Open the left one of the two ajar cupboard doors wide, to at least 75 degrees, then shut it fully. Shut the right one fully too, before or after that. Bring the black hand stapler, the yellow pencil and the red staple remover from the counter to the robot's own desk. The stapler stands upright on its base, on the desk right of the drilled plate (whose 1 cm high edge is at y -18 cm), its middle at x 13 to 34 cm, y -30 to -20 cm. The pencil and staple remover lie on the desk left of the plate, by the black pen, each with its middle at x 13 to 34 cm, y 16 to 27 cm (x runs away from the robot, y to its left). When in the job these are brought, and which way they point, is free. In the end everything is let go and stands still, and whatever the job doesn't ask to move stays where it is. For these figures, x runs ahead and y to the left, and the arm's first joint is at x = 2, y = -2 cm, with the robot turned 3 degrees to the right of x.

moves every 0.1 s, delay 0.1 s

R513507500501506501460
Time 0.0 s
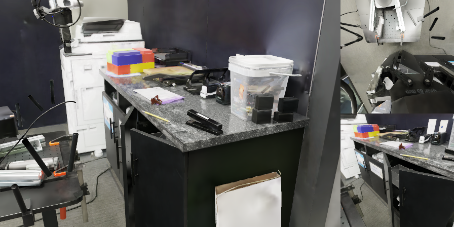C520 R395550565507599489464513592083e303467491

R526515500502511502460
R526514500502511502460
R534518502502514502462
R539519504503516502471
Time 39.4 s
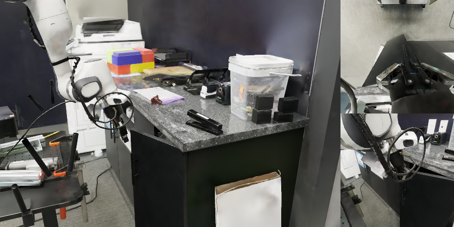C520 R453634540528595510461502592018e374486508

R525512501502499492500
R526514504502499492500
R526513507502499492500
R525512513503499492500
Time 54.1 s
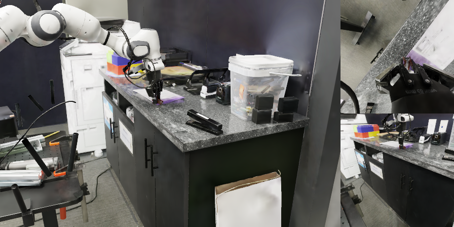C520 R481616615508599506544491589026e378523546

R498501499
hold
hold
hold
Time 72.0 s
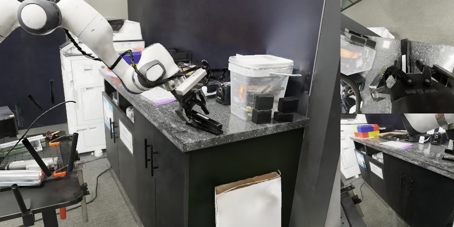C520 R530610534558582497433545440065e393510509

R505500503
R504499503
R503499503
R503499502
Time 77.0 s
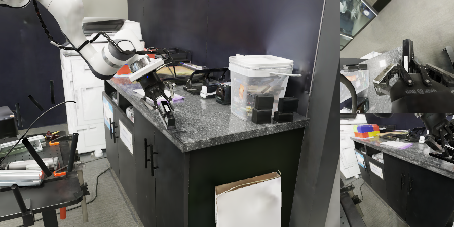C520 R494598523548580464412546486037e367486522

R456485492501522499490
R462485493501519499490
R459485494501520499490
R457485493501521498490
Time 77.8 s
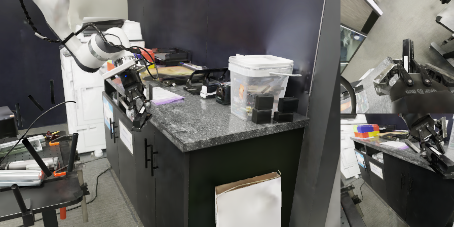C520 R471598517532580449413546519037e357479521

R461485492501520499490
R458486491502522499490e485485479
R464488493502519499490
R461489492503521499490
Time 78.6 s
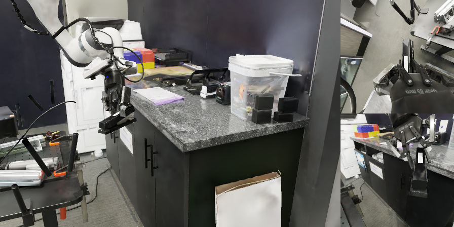C520 R450597507512579440427548549037e351474515

R458493488502507499490
R457492482502505499490
R457492478502504499490
R458491476502503499490
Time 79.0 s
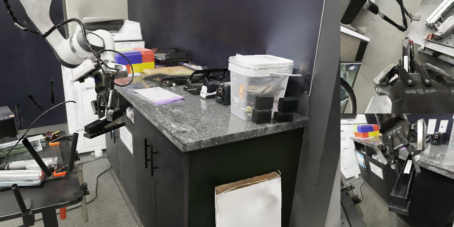C520 R438599502507579439430547553037e347471508

R459492475502503498490
R460493474502503498490
R462494473502503498490
R464494472501503498490
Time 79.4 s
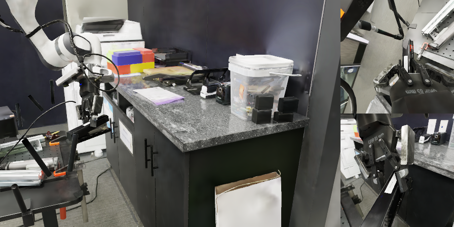C520 R426602494506579440430547555037e341467498

R465494470501504497490
R467494470501504497490
R470499469501504497490
R474505469501504497490
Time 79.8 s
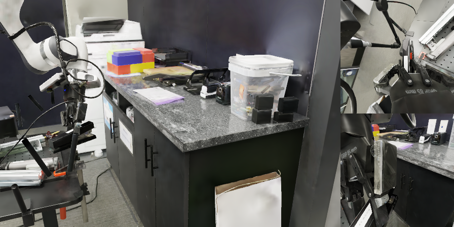C520 R414604485504580440431546556037e336466488

R483504475501503497490
R492512479501502497490
R501519482502502496490
R508527482501502496490
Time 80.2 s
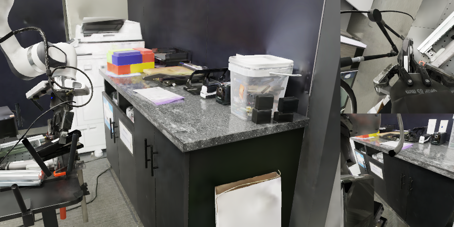C520 R405610477503580441432545557037e334466484

R512532480500502496490
R514524484498501497490
R516523484497501497490
R518521486497501497490
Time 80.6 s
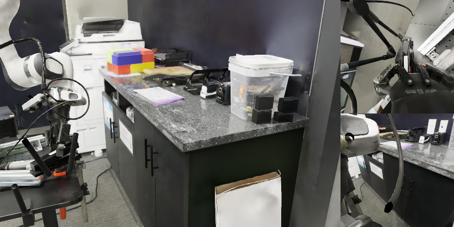C520 R404619473503582442432544559037e340467490

R521520486497501497490
R521515486497501497490
R521512487497501497490
R521510489498501497490
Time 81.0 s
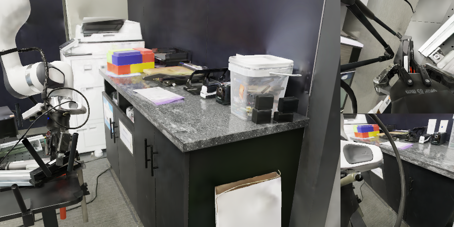C520 R404625471503581442432544558037e347469498

R520509490498501497490
R520508491498501497490e520509512
R519507491498501496490e518509509
R518507493499501496490
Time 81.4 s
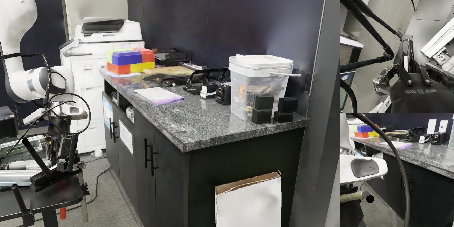C520 R405628469503581441432545558037e352471503

R518507494499501497490
R517505496499501497490
R517503497499501497490
R517501499499500497490
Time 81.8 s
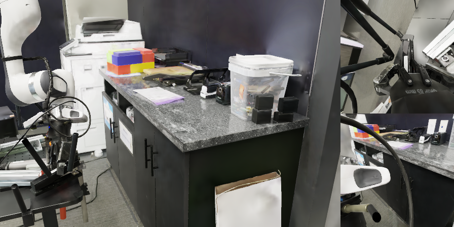C520 R405631467503581441433545558037e355473504

R517499499499500497490
R516498500499500497490
R516498500499501497490
R514498499
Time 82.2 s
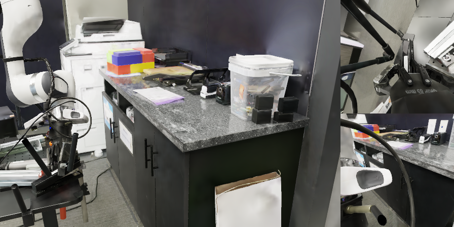C520 R407631467503581441433546558037e356474505

R509499499
R504499498
hold
hold
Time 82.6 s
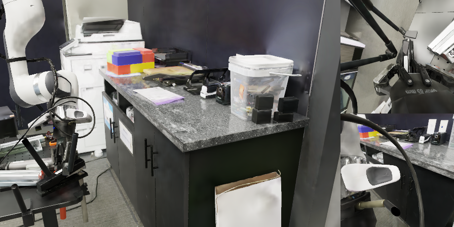C520 R410631467505580440434547558037e357474506

R498499500
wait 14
R500502501
R500505501
R500509501
R500511501
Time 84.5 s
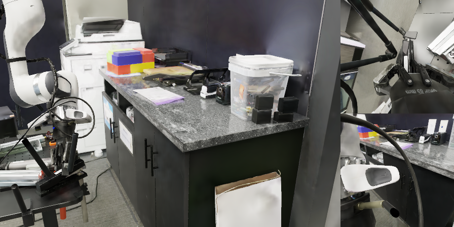C520 R409631467504580440434547558037e357474506

R501514500
R501514500
R503516500501500499490
R504517500
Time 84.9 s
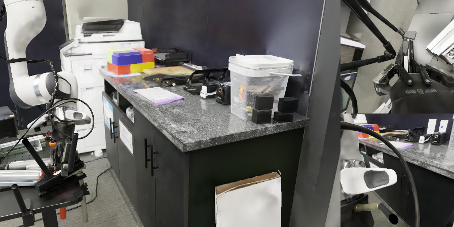C520 R408632467504579439434548558037e358475507

R506518500
R507519500
R508519500
R508517500
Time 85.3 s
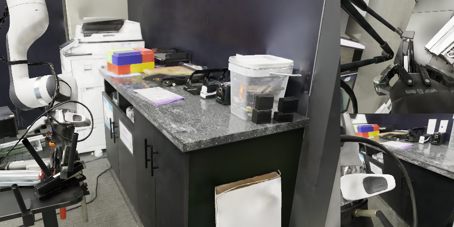C520 R408634467504580440435548559037e360476509

R508514499
R507512499502498500490
R507510499502498500490
R500500500500500500490
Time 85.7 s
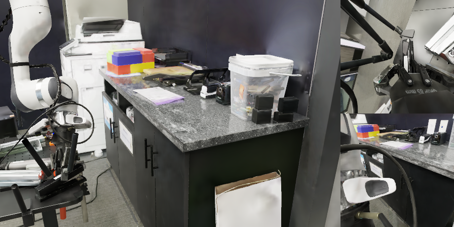C520 R408636467504579439435548559037e362478511

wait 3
R500500500500500500523
R500499500500500500523
R500498500500500500523
R500497500500500500517
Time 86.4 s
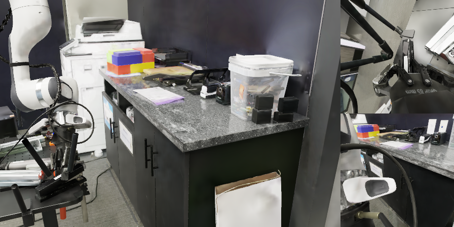C520 R408635467504579439436549559046e362478510

R498488503500500500509
R497479506
R495463513
R493450520502499502500
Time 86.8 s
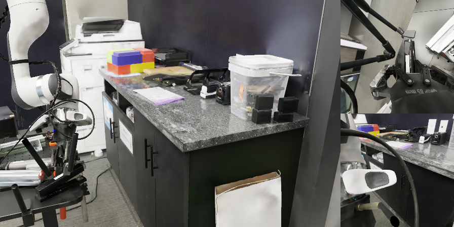C520 R409631468504578437437551559060e358475507

R491442530503499502500
R488439538504498502500
R486440544505498502500
R486442547505498502500
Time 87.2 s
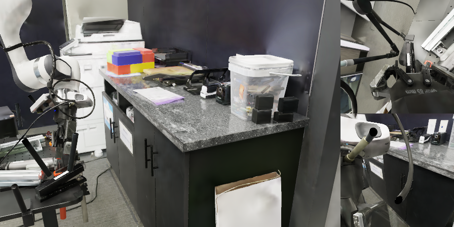C520 R408613477504577436438552559060e340467493

R488451541504497502500
R492459535503497502500
R495476522503498502500
R499489512502498502500
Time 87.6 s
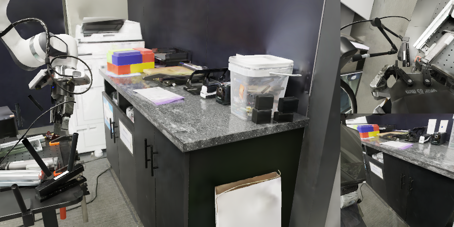C520 R405599488504579439437550560060e328466481

R502497504
R503501501
R503503501
R503503501
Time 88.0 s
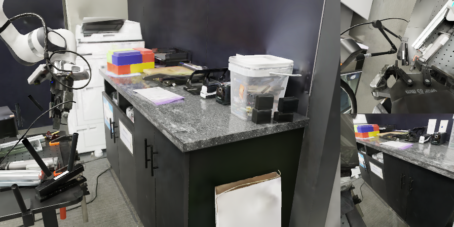C520 R405598489504579439437549560060e326466478

R503503501
R504503501
R504503501
R504502501
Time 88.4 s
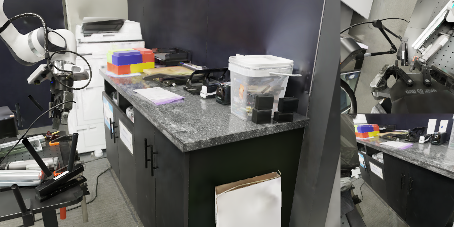C520 R404598489503579439435548559060e326466479

R504502502
R504501502
R503501502
R502500501
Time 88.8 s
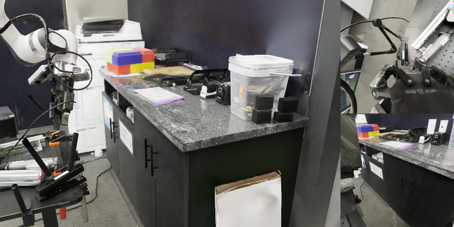C520 R405598489503579439435548559060e327466480

hold
hold
hold
hold
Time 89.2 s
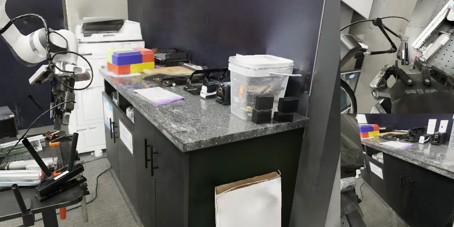C520 R405598489503579439435548559060e327466480

hold
hold
hold
hold
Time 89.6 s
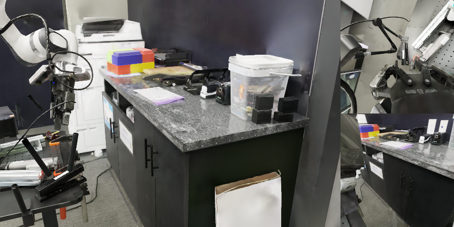C520 R406598489503579439435548559060e327466480

hold
hold
hold
hold
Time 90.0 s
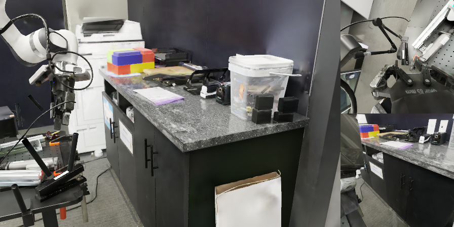C520 R406598489503579439435548559060e327466480

hold
hold
hold
hold
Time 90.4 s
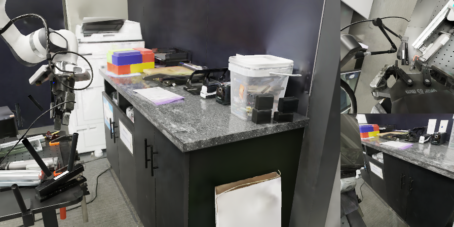C520 R406598489503579439435548559060e327466480

done
